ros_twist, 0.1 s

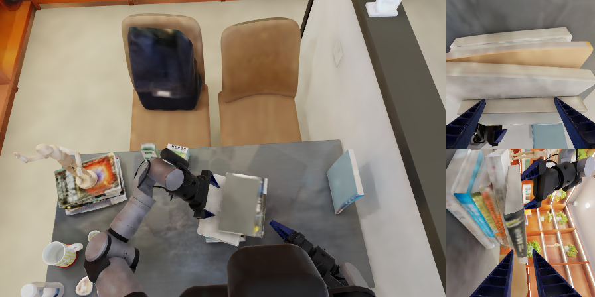R 283 -128 134, 64 77 1, 3 -4 100, 29. L 381 70 135, -10 -49 -87, 98 -21 0, 103. Camera 80 57 1268, 41 -2 -91, -6 -100 0

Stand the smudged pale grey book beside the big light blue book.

right_twist: {linear: {x: 0.001, y: 0.008, z: -0.009}, angular: {x: -0.12, y: -0.11, z: 0.10}}
right_gripper: {position: 0.030}
left_twist: {linear: {x: 0.000, y: 0.000, z: 0.000}, angular: {x: 0.00, y: 0.00, z: 0.00}}
left_gripper: {position: 0.103}
